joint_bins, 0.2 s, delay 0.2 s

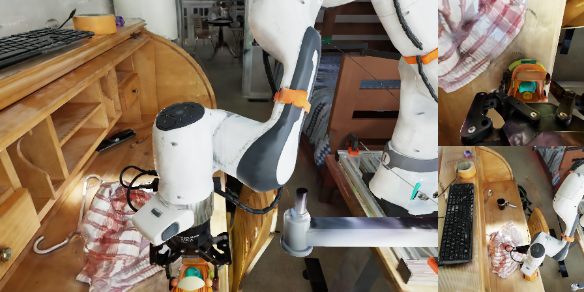R joints -3 39 32 -111 -32 141 -44, 538 296 42, 0 0 -100, -100 -5 0, 88. Camera 469 652 532, 4 -87 -48, -100 -5 0

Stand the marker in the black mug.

117 114 138 122 135 121 119 255
